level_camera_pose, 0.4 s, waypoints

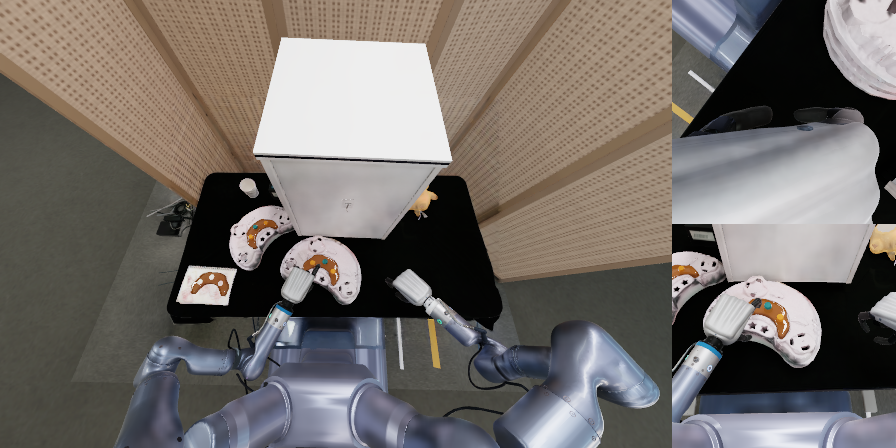R 226 760 48, -23 97 -12, -62 -6 78, 21, tips 6 101 107, -7 123 137, -14 88 86, -30 82 72, -47 87 66. L -71 769 98, 39 88 28, 31 -41 86, 70, tips -14 95 129, -8 151 141, 8 84 88, 24 83 75, 41 91 65. Camera 901, 2 93 37, 100 -2 0
R556690262477597488438494578021t500500500i500500500m500500500r500500500l500500500 L482692274539588528531459586070t500500500i500500500m500500500r500500500l500500500

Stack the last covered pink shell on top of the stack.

R556690262477597488438494578020 L465687288539586533509461591077t500501499
